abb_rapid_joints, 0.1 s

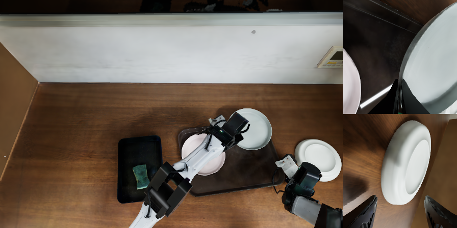R joints -24 94 23 33 24 -72, 304 -452 47, 50 -66 -55, 36 -42 83, 58. L joints -44 141 121 -39 2 -72, 434 -167 64, 34 -37 -86, 39 -78 49, 4. Camera 75 59 933, 48 3 -88, 2 -100 -2
T_ROB_R: MoveAbsJ [-23.5,94.0,23.5,33.0,24.1,-72.5], vmax, fine, tool0;
T_ROB_R: g_MoveTo 58.1;
T_ROB_L: MoveAbsJ [-44.0,140.8,121.1,-39.4,2.0,-71.8], vmax, fine, tool0;
T_ROB_L: g_MoveTo 4.4;

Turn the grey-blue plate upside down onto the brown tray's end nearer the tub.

T_ROB_R: MoveAbsJ [-20.3,80.3,25.0,17.6,25.4,-69.5], vmax, fine, tool0;
T_ROB_R: g_MoveTo 58.4;
T_ROB_L: MoveAbsJ [-43.6,128.6,105.3,-29.6,-1.8,-63.8], vmax, fine, tool0;
T_ROB_L: g_MoveTo 0.0;
